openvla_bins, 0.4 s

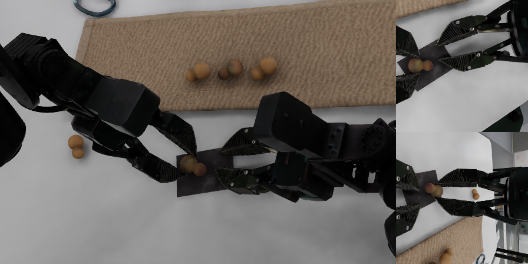R 35 39 799, -65 5 76, 27 -92 28, 20. L -18 39 810, 62 45 64, -47 87 -16, 23. Camera 710, -39 -38 -84

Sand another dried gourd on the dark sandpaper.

128 128 128 128 128 128 51 132 146 121 129 128 127 0
